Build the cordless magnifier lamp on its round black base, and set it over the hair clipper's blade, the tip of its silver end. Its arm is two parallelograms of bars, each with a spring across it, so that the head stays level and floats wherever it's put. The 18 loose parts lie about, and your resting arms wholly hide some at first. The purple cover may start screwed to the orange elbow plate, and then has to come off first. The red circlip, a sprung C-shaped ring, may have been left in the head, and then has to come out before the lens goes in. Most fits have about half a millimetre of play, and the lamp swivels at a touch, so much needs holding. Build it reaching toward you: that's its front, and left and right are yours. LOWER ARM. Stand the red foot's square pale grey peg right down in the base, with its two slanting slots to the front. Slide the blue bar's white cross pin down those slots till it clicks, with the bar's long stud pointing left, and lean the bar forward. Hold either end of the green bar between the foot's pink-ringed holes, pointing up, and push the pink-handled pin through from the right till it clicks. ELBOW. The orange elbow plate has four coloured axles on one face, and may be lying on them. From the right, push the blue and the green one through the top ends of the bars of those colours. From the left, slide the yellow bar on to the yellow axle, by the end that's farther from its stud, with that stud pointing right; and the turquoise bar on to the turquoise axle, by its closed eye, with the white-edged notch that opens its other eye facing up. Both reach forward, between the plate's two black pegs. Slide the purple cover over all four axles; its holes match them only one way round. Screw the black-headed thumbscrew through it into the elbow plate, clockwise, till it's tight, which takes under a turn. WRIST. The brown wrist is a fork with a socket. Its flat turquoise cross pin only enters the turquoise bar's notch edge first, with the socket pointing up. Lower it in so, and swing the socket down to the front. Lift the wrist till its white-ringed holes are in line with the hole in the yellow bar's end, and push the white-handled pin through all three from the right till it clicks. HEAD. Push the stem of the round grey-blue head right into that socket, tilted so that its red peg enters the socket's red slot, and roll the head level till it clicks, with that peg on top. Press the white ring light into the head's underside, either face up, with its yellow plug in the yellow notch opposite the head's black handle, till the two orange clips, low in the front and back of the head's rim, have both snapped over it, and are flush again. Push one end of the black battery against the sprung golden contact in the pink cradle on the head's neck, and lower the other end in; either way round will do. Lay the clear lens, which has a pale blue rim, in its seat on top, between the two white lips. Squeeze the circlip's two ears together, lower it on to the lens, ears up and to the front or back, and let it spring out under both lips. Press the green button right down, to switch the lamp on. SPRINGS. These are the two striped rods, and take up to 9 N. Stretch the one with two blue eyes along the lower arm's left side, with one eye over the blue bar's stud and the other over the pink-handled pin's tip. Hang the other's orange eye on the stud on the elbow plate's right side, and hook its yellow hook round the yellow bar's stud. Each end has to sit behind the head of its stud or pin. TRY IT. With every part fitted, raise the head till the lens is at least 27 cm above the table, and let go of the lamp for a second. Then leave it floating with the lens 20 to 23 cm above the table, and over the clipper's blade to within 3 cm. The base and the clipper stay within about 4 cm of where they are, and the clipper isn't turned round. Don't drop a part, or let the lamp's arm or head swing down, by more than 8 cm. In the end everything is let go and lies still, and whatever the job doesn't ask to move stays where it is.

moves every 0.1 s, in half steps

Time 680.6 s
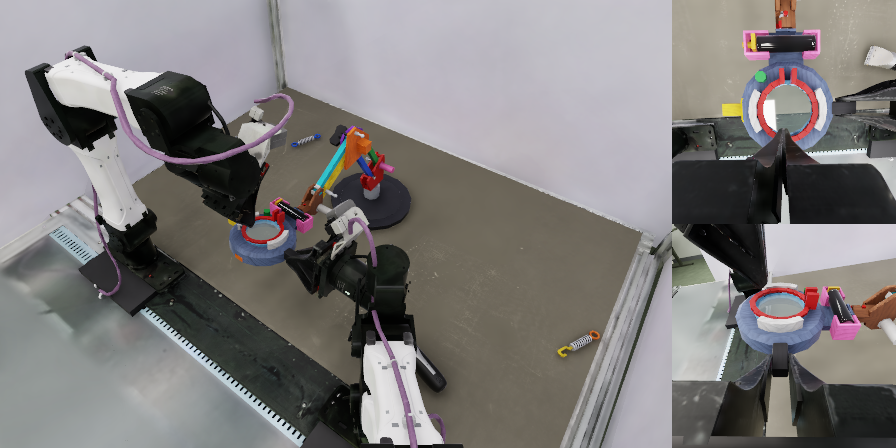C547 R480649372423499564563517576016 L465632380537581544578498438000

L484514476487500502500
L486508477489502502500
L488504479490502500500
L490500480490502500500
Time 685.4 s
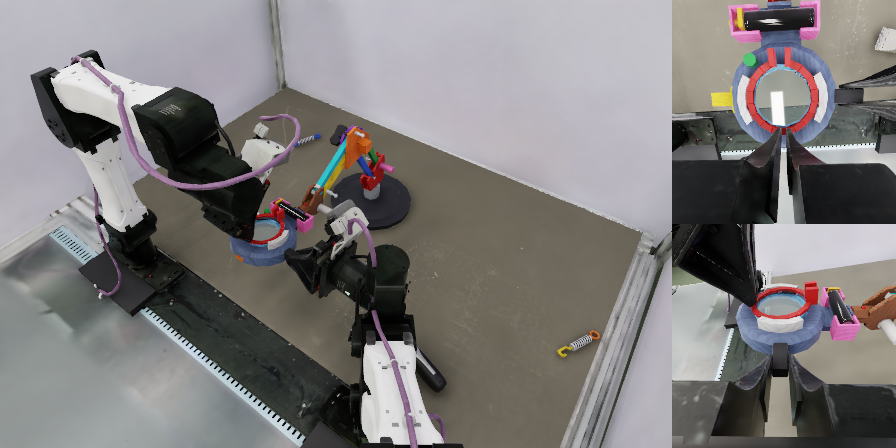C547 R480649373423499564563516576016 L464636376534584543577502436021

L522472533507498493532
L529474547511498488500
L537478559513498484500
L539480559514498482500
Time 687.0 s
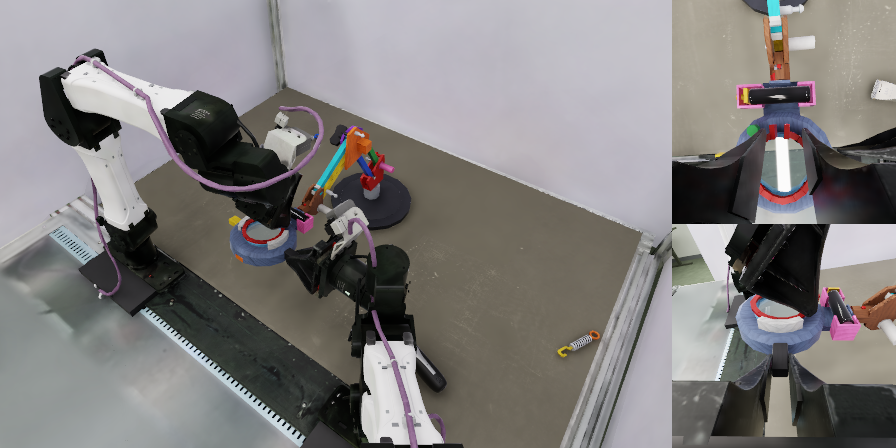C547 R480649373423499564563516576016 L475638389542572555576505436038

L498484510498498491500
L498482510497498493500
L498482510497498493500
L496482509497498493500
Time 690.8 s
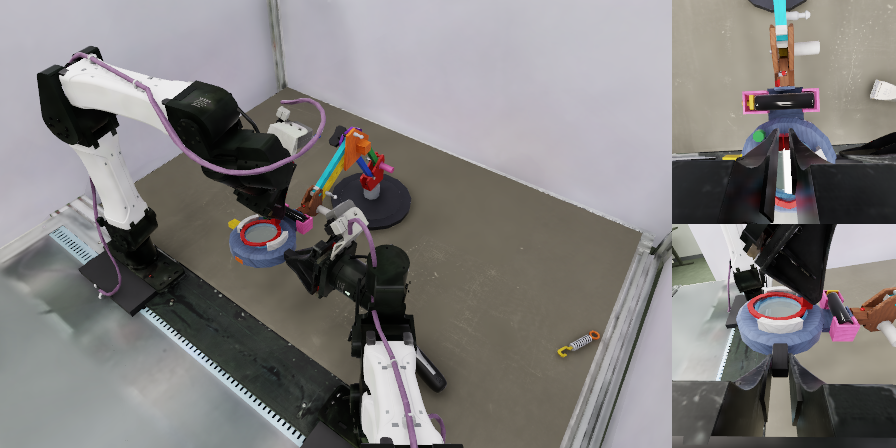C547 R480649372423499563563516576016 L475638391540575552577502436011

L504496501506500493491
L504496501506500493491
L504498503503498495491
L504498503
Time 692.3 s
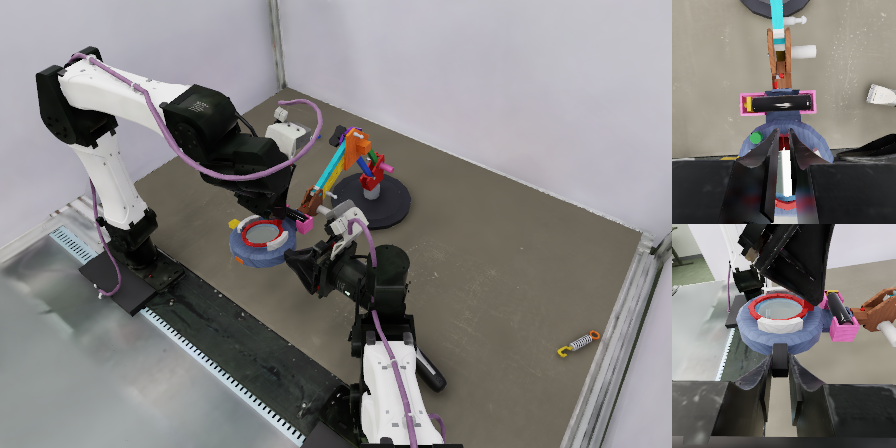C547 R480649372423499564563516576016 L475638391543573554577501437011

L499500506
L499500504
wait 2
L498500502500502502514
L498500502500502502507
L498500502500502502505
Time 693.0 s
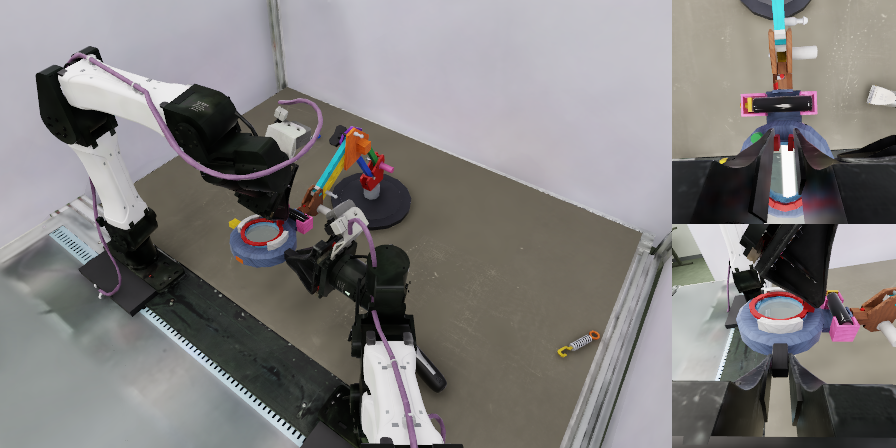C547 R480649373423499564563516576016 L475638391543573554577501437020

hold
hold
L496500499
L496500499
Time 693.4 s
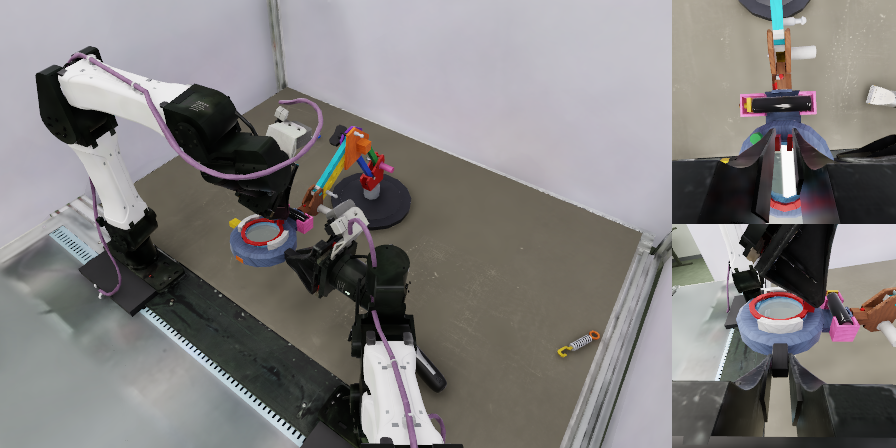C547 R480649373423499564563516576016 L476638391543572554577501436018

L496500499500500502506
L496500499500500502506
L496500499
hold
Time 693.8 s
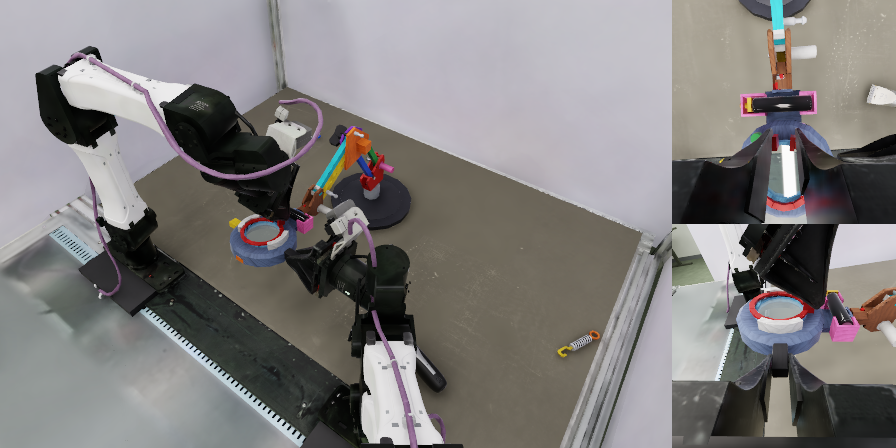C547 R480649373423499564563516576016 L476638391543573554577501436024

hold
hold
L496500499500500500507
L498500500500500500507
L498500500500500500505
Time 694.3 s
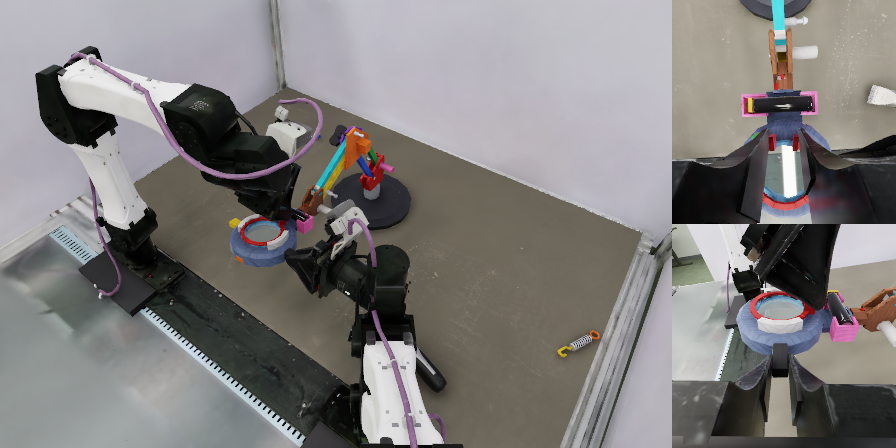C547 R480649373423499564563516576016 L475638391543573554577501436031

hold
hold
hold
L498500502500500500512
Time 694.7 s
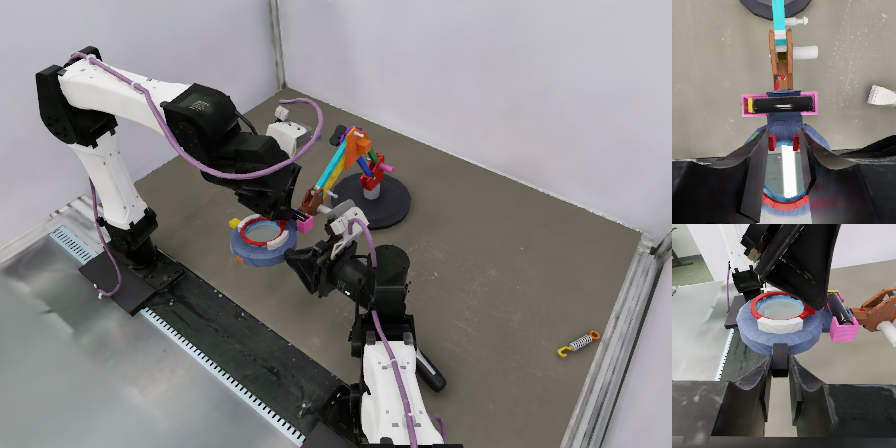C547 R480649373423499564563516576016 L475638391543573554577501436033

L498500500500500500512
L498500500500500500509
hold
hold
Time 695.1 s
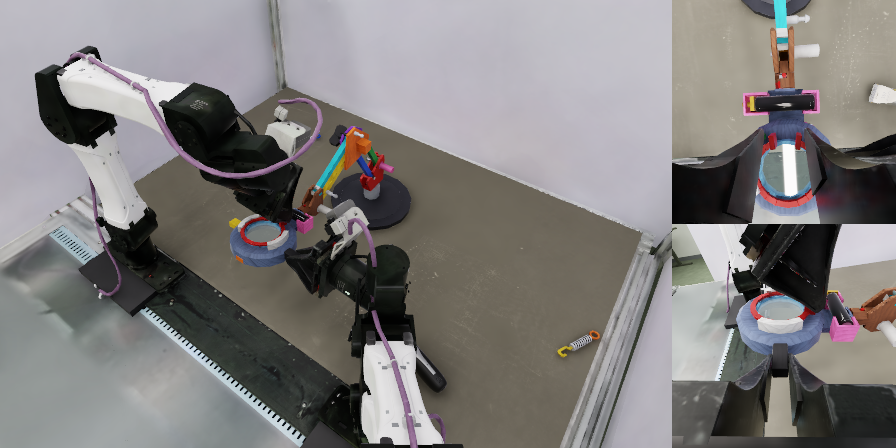C547 R480649373423499564563516576016 L475638391543573553577502436043

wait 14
L503488505
L500476508
L502462511
L502450513
L494456517488498510460
R500502500502500502490 L483474523477500522460
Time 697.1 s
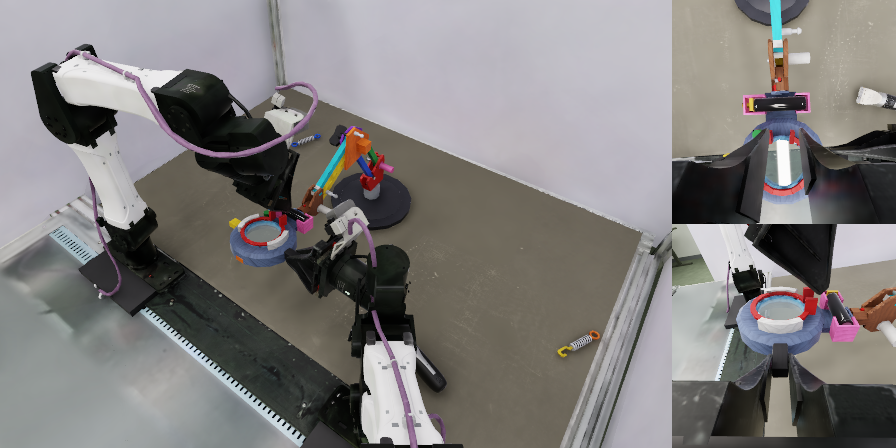C547 R480649373423499564563516576016 L476631392545573551578497437016

R500502498503500505490 L475494523471502531470
R500504498505500505490 L471508514469506534500
R500506498507502506490 L471514500469510532500
R500506498507502506490 L473514492467512532500
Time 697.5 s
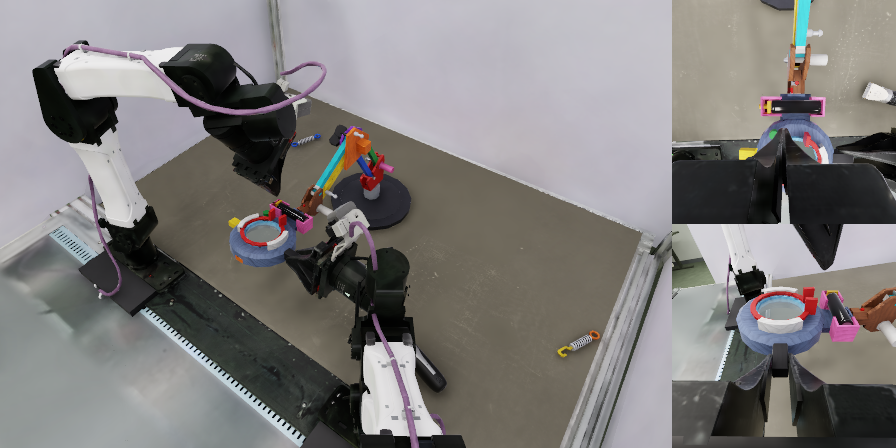C547 R480649373423497564563516576016 L474630398535583543580496440000

R500504498505502505490 L475516495463510533500
L472518496458510534500
L476516495466510528500
L481518484475512522500
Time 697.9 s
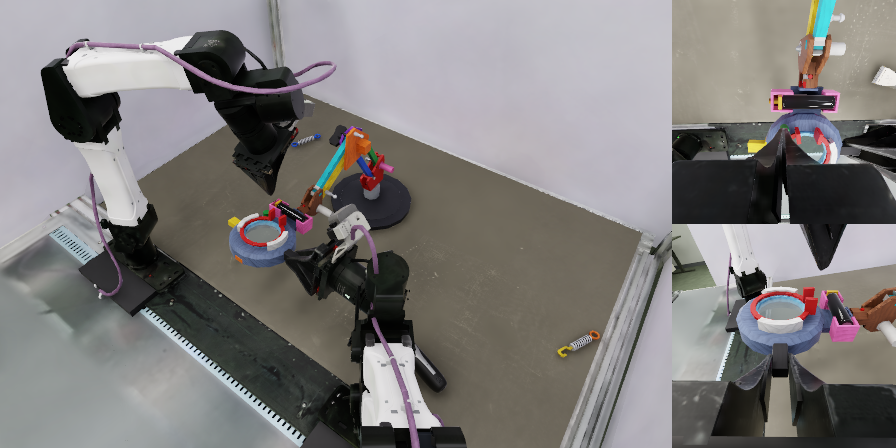C547 R480649373423495564563516576016 L471632401526592530581497442000

L489518475485514513500
L493520474490512510500
L494522478492510511500
L496524481492510509500
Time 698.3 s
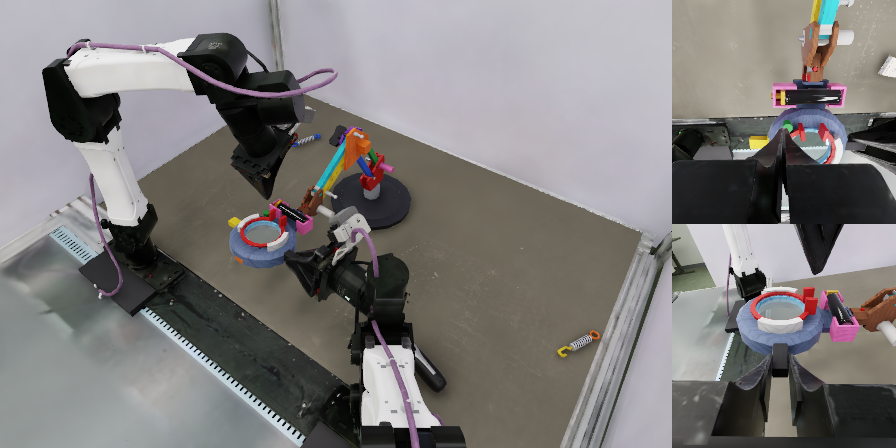C547 R480649372424494564563516576016 L470634400523593527580497440000

L500522482493508505500
L502524482493508505500
L501516484493508503500
L503506484494508501500
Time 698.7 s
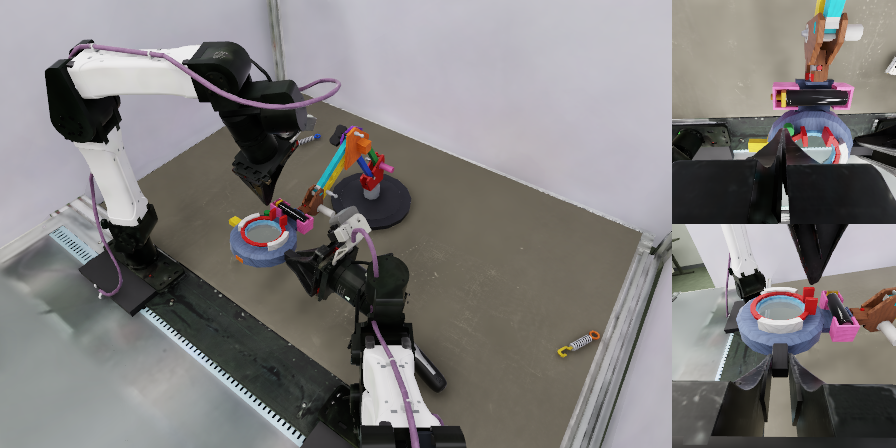C547 R480649372424494565563516576016 L470637399522594527580499440000

L503502486494508501500
L501500486494508501500
L501500486494508501500
L500500488494508501500
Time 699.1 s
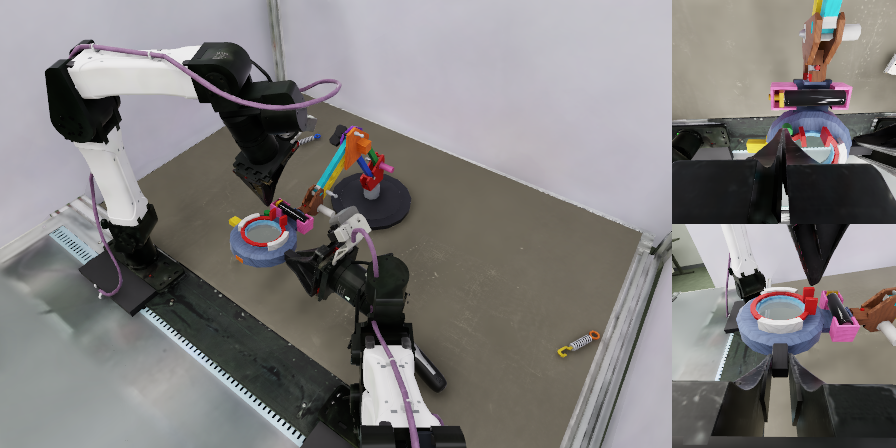C547 R480649372424494565563516576016 L470637399522594526579498439000

L500500488494506501500
L500500492496504501500
L499500496
hold
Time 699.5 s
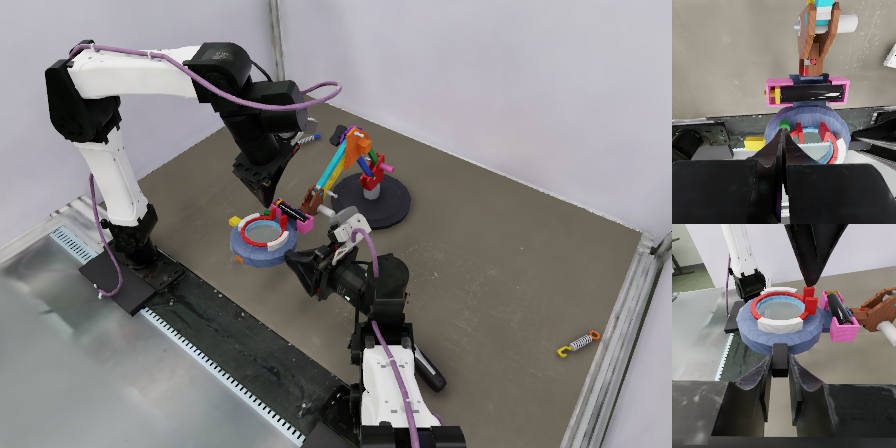C547 R480649372424494565563516576016 L470637398522595523578497437000

hold
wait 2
L500506500
L498510498500502500500
L498514498
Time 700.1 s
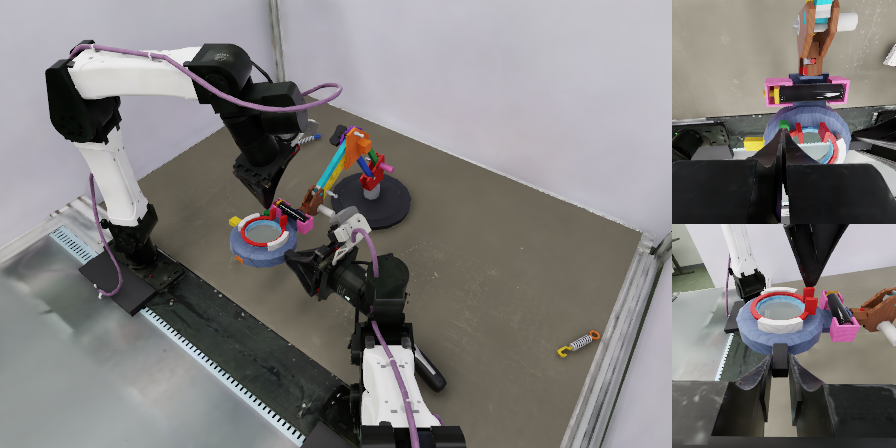C547 R480649372424494565563516576016 L470638397522595523578497437000

L498516498
L498512498
L498508498
L498508498
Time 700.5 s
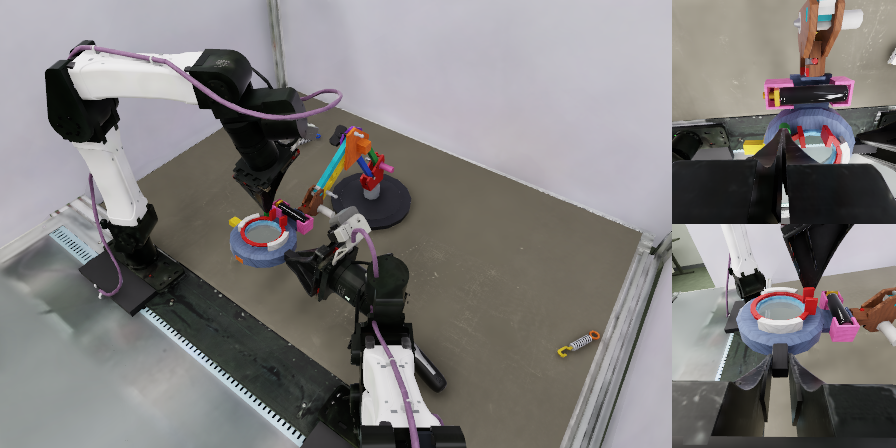C547 R480649372424494564563516576016 L470640397522595523577497436000

L498512498500500502500
L496514497
L496516497
L496516497
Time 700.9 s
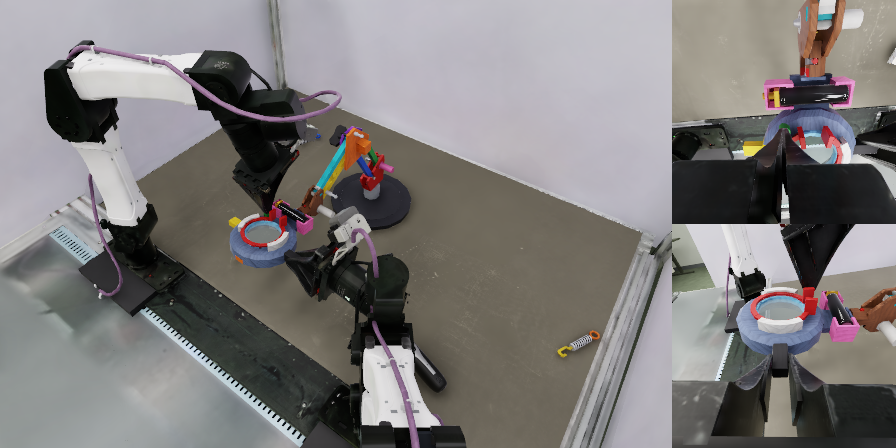C547 R480649372424494564563516576016 L470640397522595523577497436000

L496516499
L496512499
L496510499
L496508499
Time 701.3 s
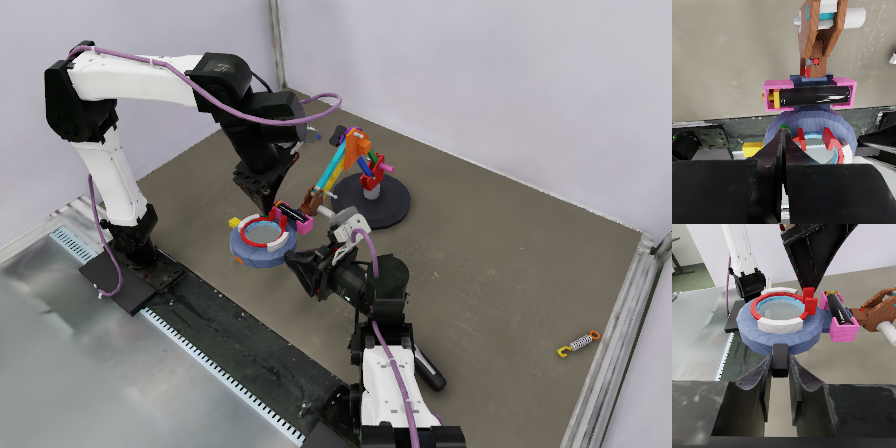C547 R480649372424494564563516576016 L470641397522595523577497436000

L496508499
L496508499
L498506500
L498506500
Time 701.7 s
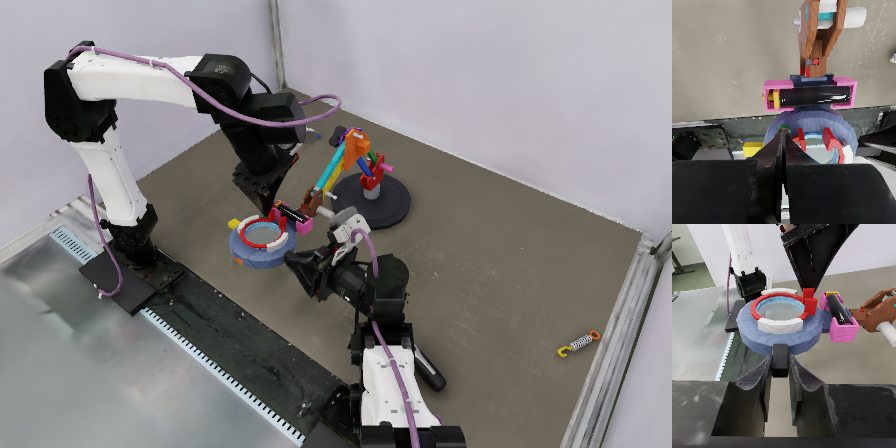C547 R480650372423494564563516576016 L470642397522595522577497436000

L498504502
L498504502
hold
hold
hold
hold
L500502502
L500504502
L500504500
L500506500
L500504500
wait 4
L501490504498496498500
L500476508497496493500
L502466509496494491500
L502454511496492489500
L502456509496494489500
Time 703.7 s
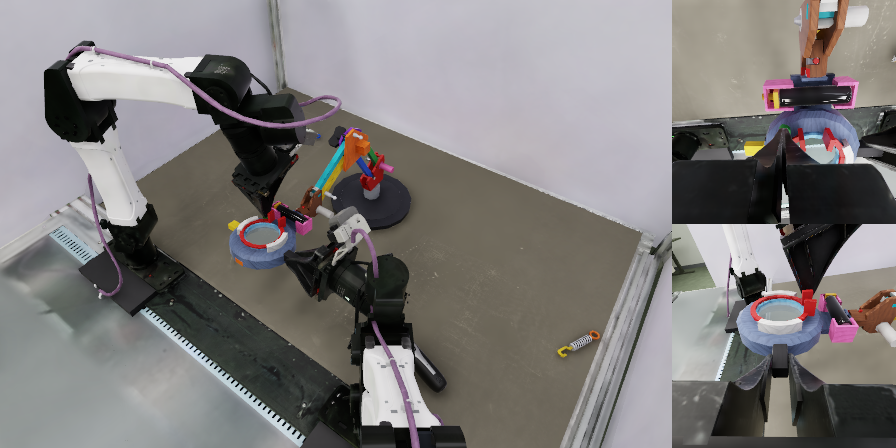C547 R480649372424494564563516576016 L469641397522595522577497436000

L501458506496494489500
L503464505496496489500
L503466505496496489500
L503466505496496489500
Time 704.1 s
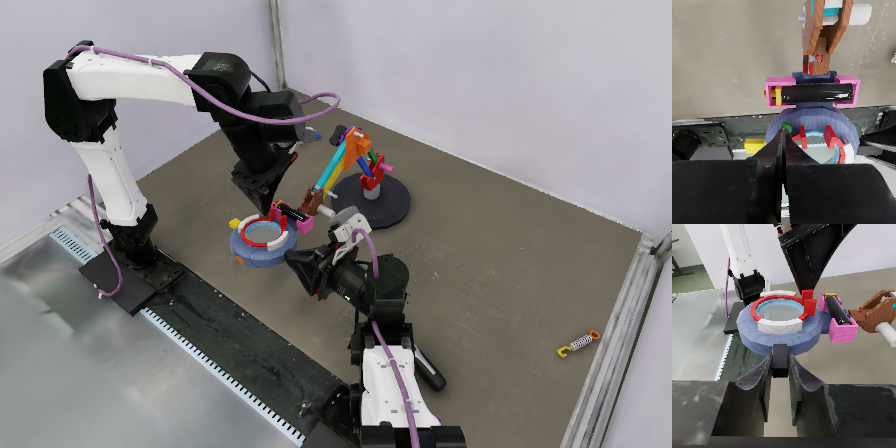C547 R480649373424494565563516576016 L469641397522595522578497437000

L503464505496496489500
L504468503496496491500
L502476500497498493500
L498490500
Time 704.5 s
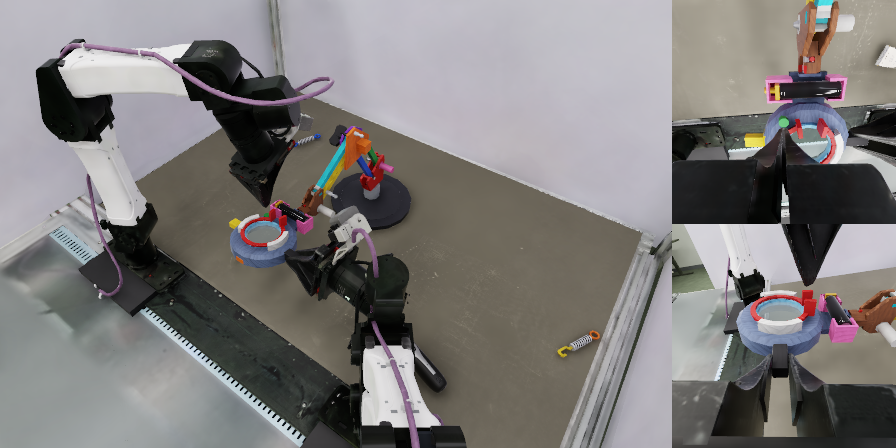C547 R480649373424494565563516576016 L469636398526594521579492439000

hold
L500504498
L500504498
L502504500
L502504500
L502504500
L502504500
L502504500
L502504500
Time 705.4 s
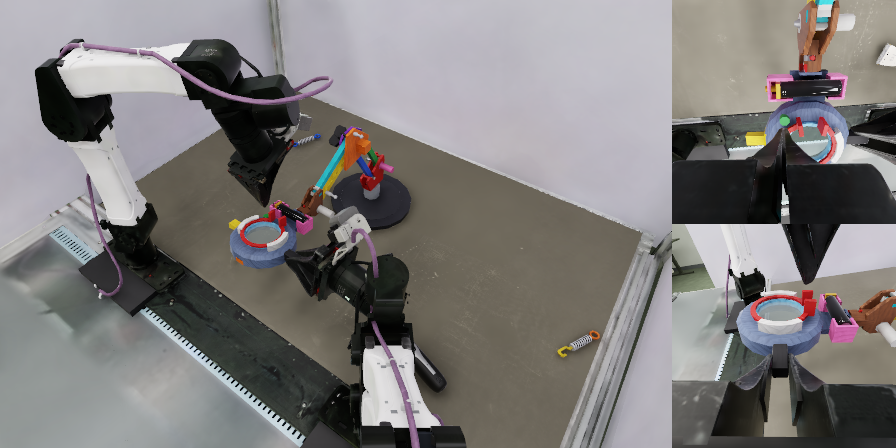C547 R480649372424494564563515576016 L469636398526594521579492439000

L502504500
L502504500
L502504500
L502484521
R500502500502500502490 L503466544502504500500
R500502500503500505490 L504470570502506498500
R500502500505502505490 L501484584504512501500
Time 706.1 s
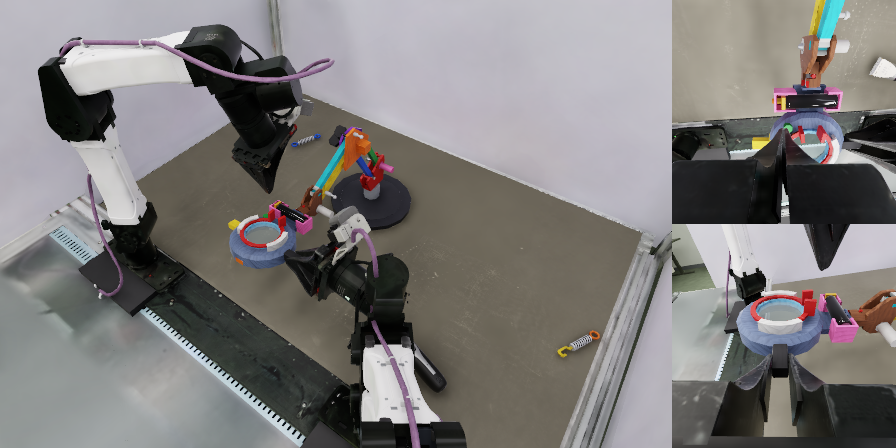C547 R480649373424493564563515576016 L470633407526594522580492441000

R500504498505502505490 L495506587505516503500
R499504494505502505490 L499514584506520501535
R499504494505502505490 L506520583504522499535
R499504494505502505490 L508522579505524497529
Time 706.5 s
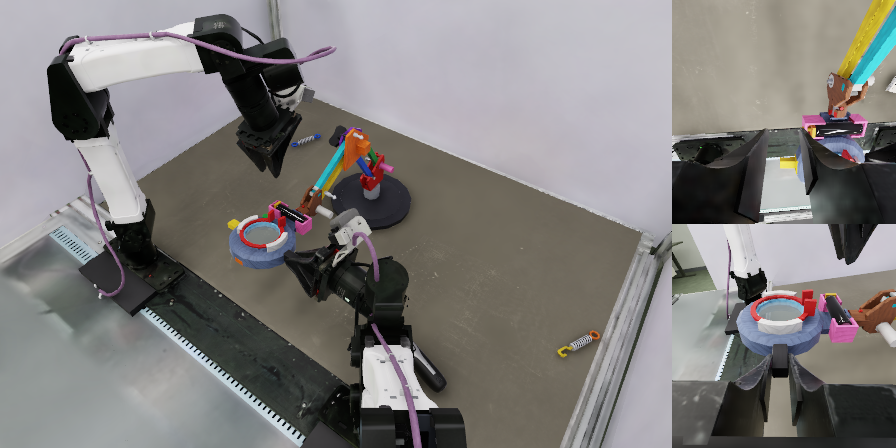C547 R480650372424492564562515577016 L469635419524594523579494439034

R501502496503502505490 L512522582505524497500
L514526580505524495500
L516528581505522497500
L518534583507522497500
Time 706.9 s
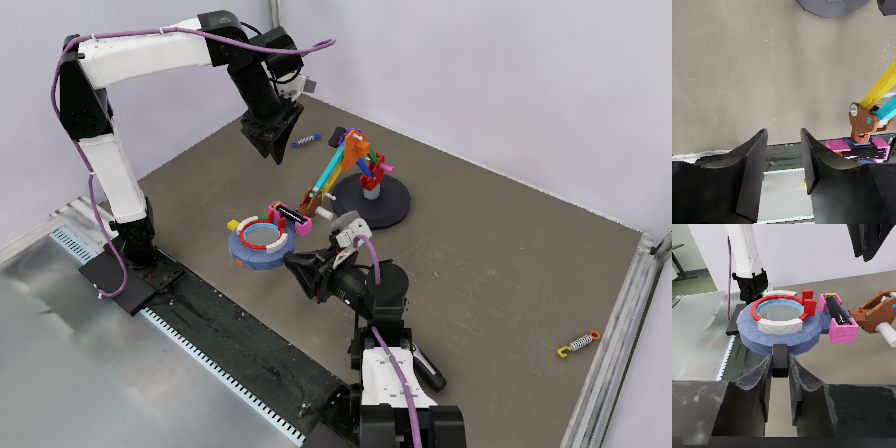C547 R480650372424491564562516577016 L469637433526594523576495436035

L519534586507522497500
L520536584507522495500
L519536586507522495500
L519536586507522495500
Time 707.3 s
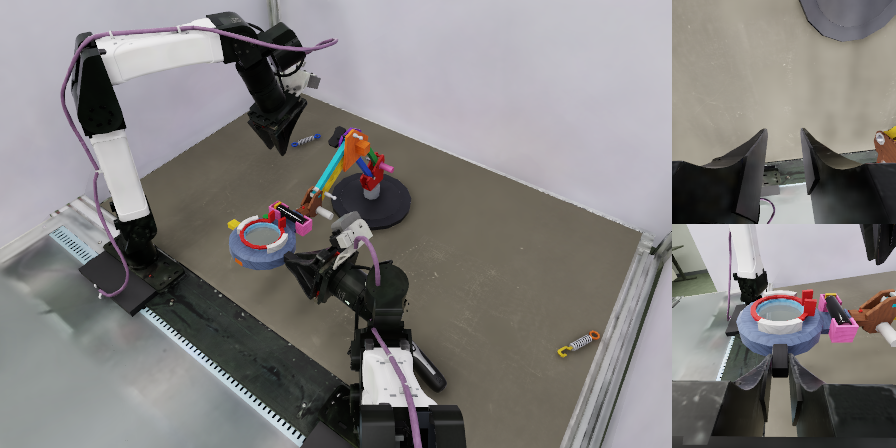C547 R480650372424490564563516576016 L470642446527593524573496432035

L519536586507522495500
L519536586507520495500
L521534588507520493500
L523530586508520491500
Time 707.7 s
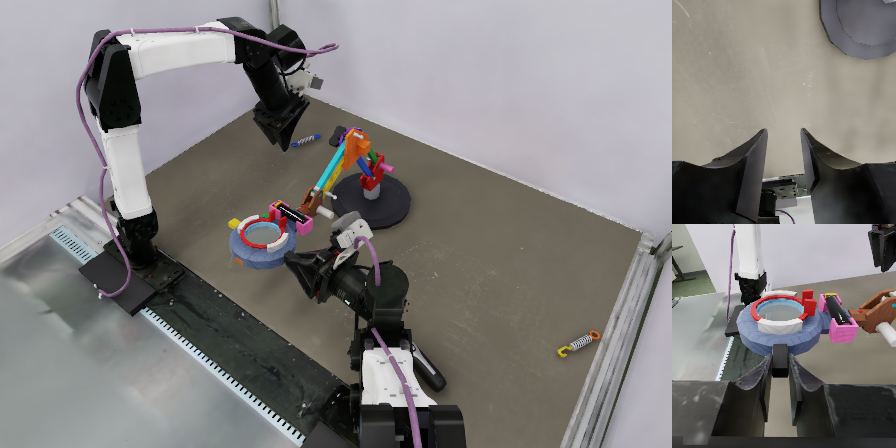C547 R480650372424490565563516576016 L469651460526594523570498429035

L527526589508520491500
L530522594510520490500
L532518592511520488500
L528522591511520488500
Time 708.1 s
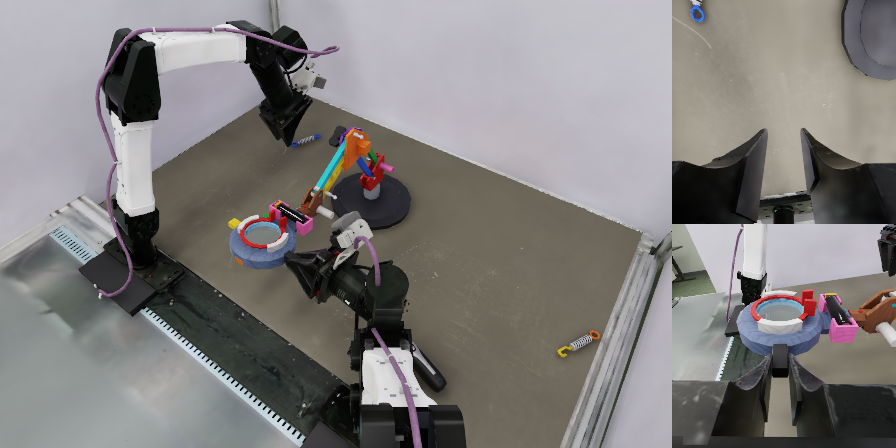C547 R480650372424490565563516576016 L470656472527593523567499426035

L526524591510520490500
L526524591510520490500
L528526593512518490500
L526528591512518490500
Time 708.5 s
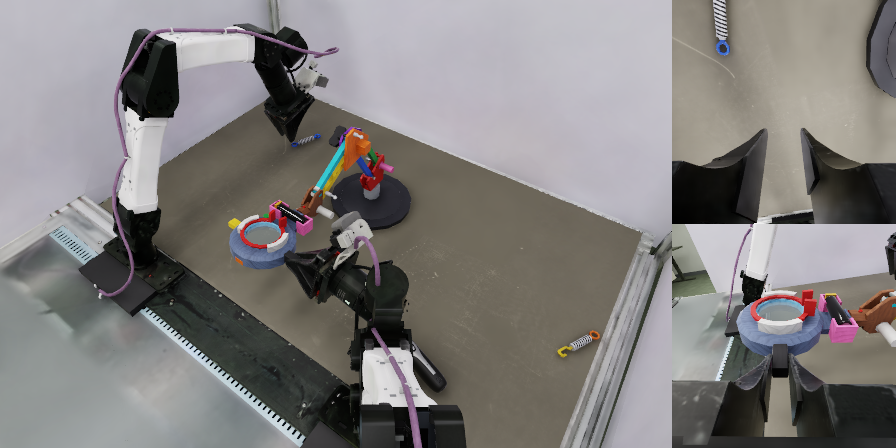C547 R480650372424490565563516576016 L471662484529593523564500423035

L527528589510518490500
L526530591510518490500
L524530591510518490500
L524528584510518492500
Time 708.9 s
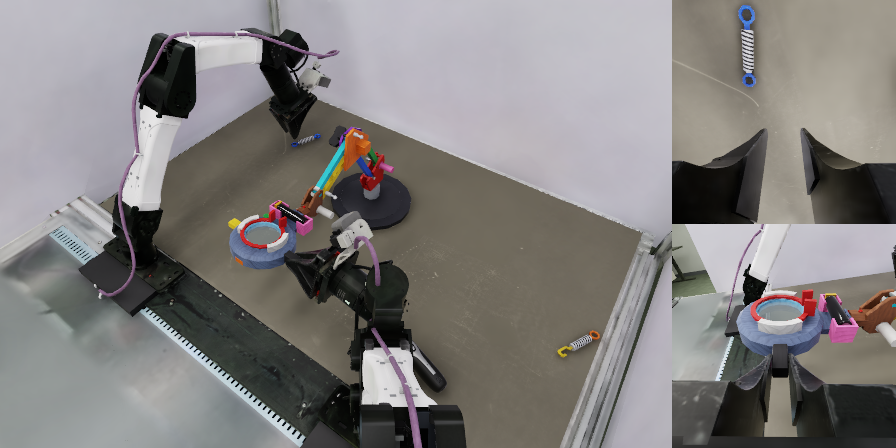C547 R480650372424490565563516576016 L472669497531592524561500420035

L522518562510516492500
L522512551508514491500
L520510541508512491500
L522508543508512491500
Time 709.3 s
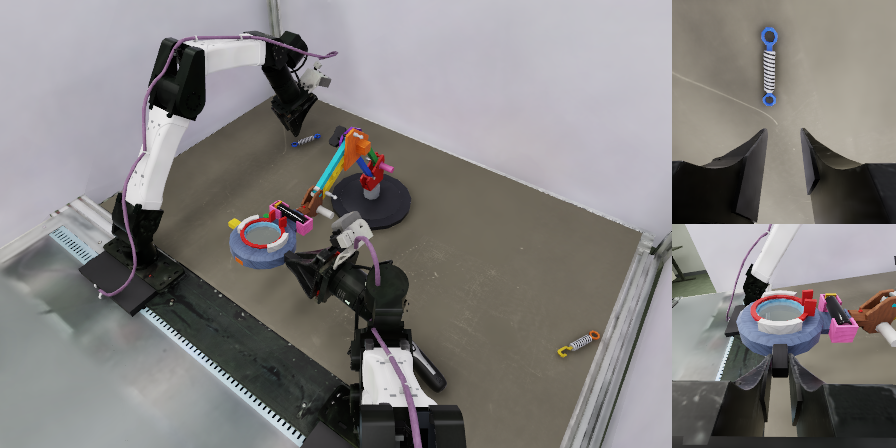C547 R480650372424490565563516576016 L472673505532592525558502419035

L519512537506512491500
L518510532506510493500
L516506530506510493500
L516500530506508493500
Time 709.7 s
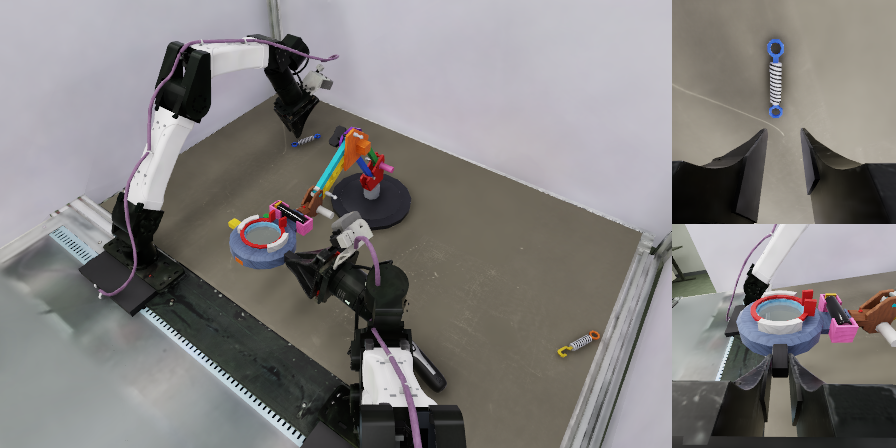C547 R480650372424490565563516576016 L473676508532591524557502418035

L517500528506508493500
L516502524506508493500
L512504519503508495500
L513502515503508495500
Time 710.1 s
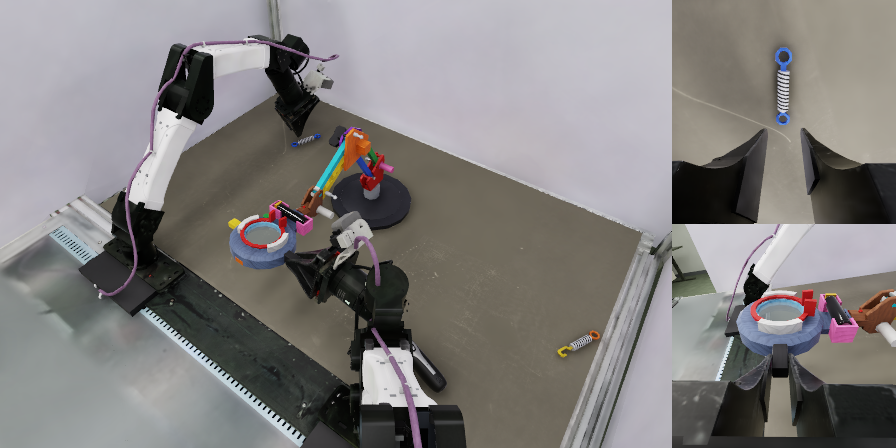C547 R480650372424490565563516576016 L473677511533591525556503417035

L516496513504508493500
L513494507504506493500
L513492507504506493500
L513492507503506495500
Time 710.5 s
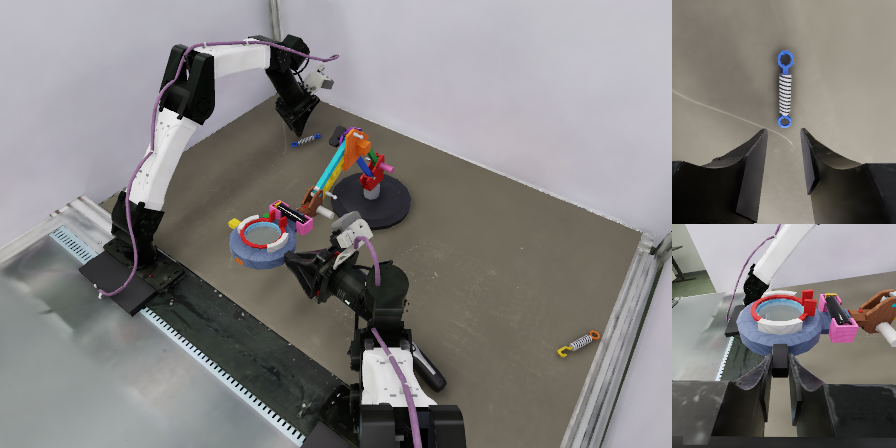C547 R480650372424490565563516576016 L473677511533591525555503417035

L513492507503506495500
L511492506503506495500
L511494506503504495500
L507496506
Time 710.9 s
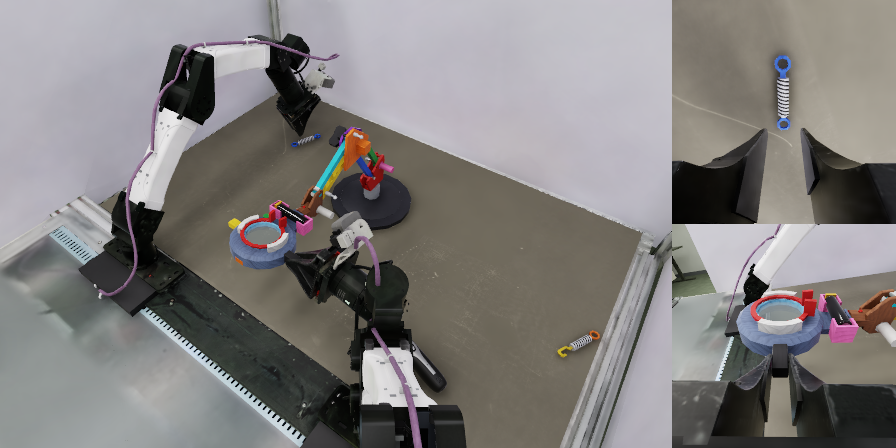C547 R480650372424490565563516576016 L474677511536590525553502415035

L505496505
L502498502
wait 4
L504518501
L506532501500502502500
